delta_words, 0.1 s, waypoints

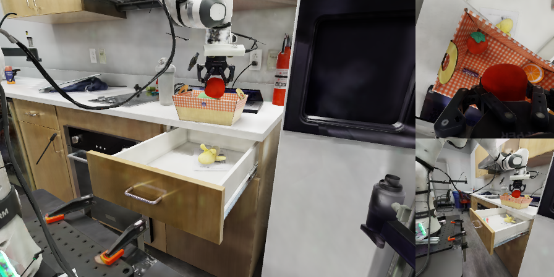R 29 124 901, -2 99 17, -99 0 -15, 68. Camera 244, 1 34 94, 100 -2 0

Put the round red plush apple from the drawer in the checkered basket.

R right 2 down 32 away 1 tipright 1 close 40
